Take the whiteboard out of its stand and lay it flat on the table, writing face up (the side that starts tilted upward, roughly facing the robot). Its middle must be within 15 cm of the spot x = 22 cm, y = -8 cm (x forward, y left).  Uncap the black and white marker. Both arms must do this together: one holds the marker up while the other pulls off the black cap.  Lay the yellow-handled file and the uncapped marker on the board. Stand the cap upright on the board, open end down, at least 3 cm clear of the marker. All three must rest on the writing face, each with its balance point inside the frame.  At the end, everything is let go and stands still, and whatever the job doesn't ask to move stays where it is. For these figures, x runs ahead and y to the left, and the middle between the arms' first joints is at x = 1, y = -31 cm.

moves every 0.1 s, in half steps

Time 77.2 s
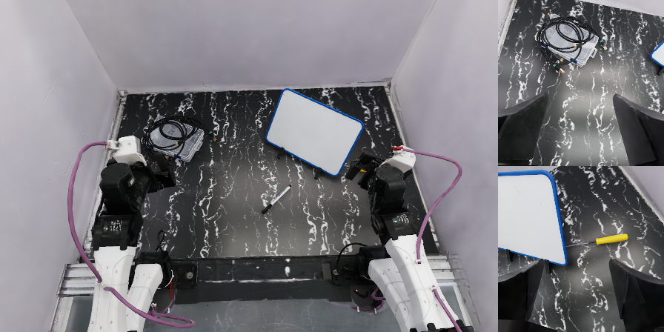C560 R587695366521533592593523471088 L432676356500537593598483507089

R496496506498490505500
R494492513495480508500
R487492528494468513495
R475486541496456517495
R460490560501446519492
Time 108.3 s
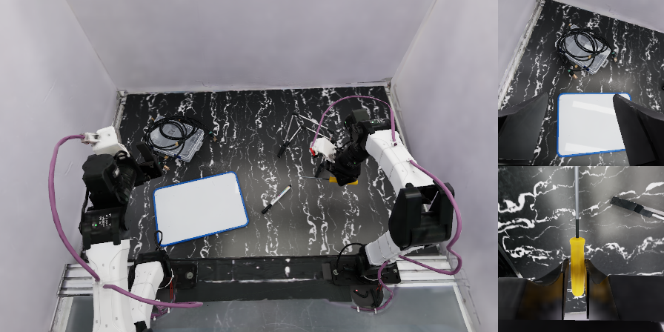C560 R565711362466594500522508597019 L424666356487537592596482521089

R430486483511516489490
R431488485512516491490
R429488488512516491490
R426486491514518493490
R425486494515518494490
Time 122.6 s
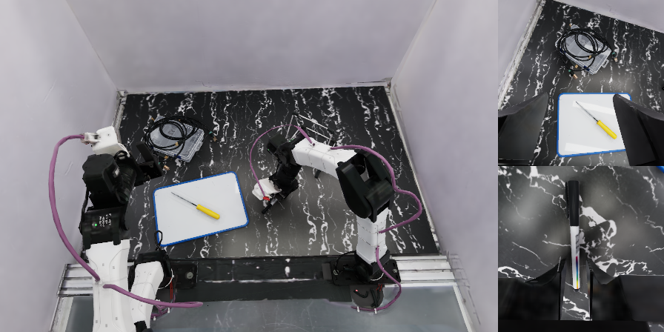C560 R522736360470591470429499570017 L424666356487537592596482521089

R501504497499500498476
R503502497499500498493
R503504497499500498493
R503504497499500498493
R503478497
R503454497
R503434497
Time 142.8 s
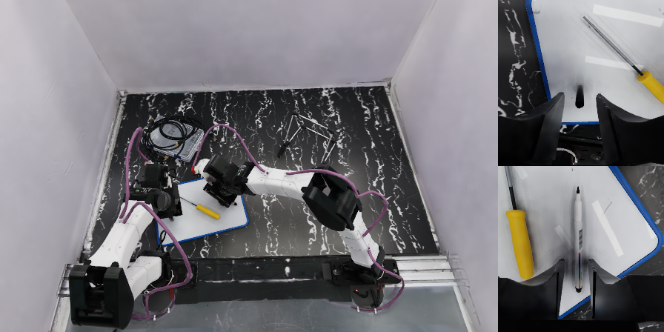C560 R474734358456587522546501589030 L432726343492592538598500521044

R493408505 L500408494
R497388503506500511500 L500408470494500500500
R506374498507500514500 L498414449491500499500
R524372489508500516500 L498430426489500500500
R532360482511500519500 L498438413487500500500
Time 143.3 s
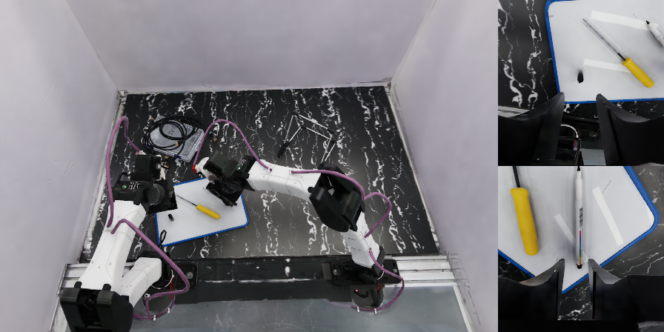C560 R479727355462590519547501588030 L432710340492591541598499521044

R530368483513498523500 L499452417487500500500
R528388483512498521500 L497462424487500500500
R512418493511498517500 L497480446487500500500
R498440501508498516500 L497490463487500500500
R489448506509498518500 L499494479492500501500
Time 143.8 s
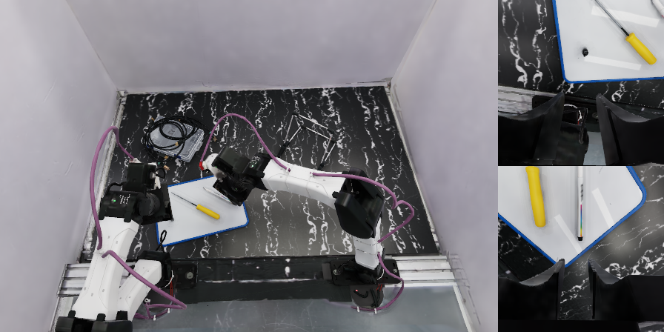C560 R485717351461590520547501588030 L432704330492591540598499521044

R486448507509498518500 L500494487494500500500
R484448508511498519500 L500492494
R483446511511498519500 L500492494
R481448511511500519500 L500492496
R481452511509500518500 L501496497
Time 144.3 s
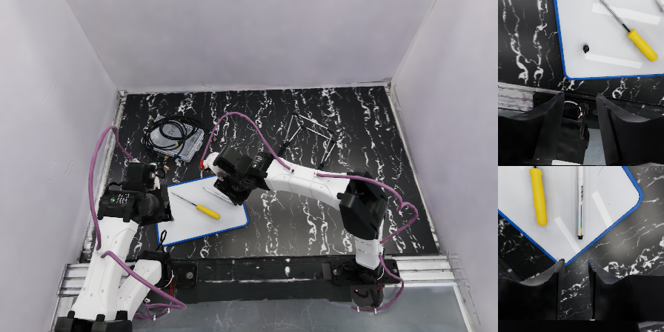C560 R485714351457588522546500589030 L432703329492592538598499521044

R484468508507500514500
R489488506503500507500
R495504504
R501510502
R503510501
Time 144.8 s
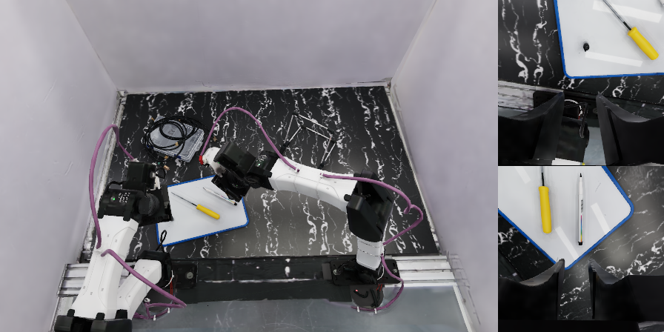C560 R483710353452584525546500589030 L432703329492593537598500521044

R504512500
R504510500
R504510499
R502510499
R502508499
R502508499
R501508497
R502508499
R502508499
R502508499
R502506499
R502504499
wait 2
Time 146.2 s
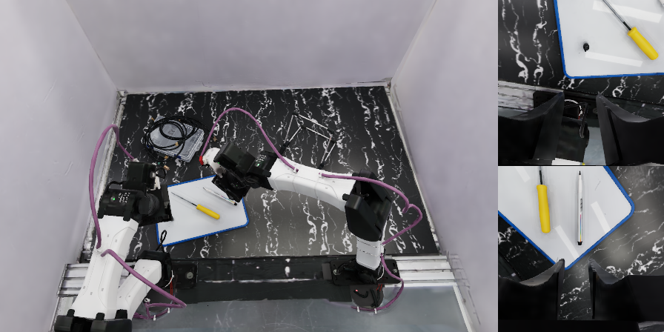C560 R483711353453585524546500589030 L432703329492592537598500521044

hold
hold
hold
hold
hold
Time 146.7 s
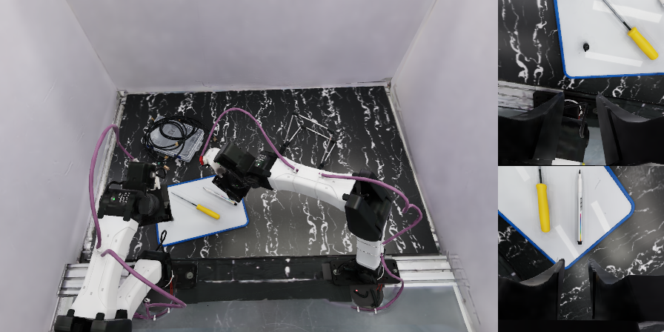C560 R483711353453585524547500589030 L432703329492592537598500521044

hold
hold
hold
hold
hold
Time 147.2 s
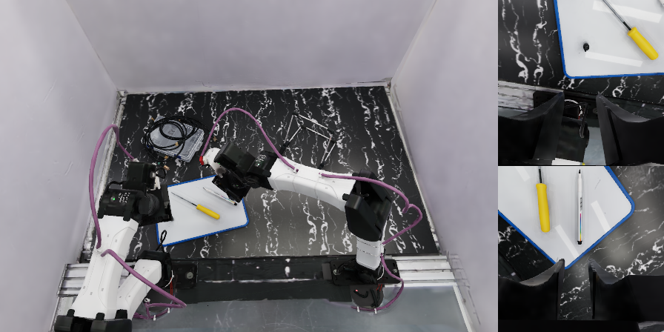C560 R483711353453585524547500589030 L432703329492592537598500521044

done
